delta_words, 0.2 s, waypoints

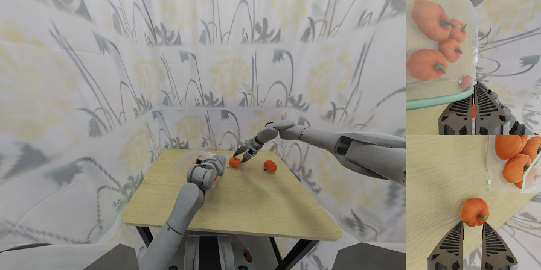R 260 548 670, -28 88 39, -77 -45 45, 56. L 129 455 547, 42 44 79, 15 -89 42, 3. Base. Camera 593, 0 46 89, 100 1 0

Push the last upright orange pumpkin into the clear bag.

R right 2 down 1 near 21 tipnear 1 close 1 L right 0 close 3 B500500500
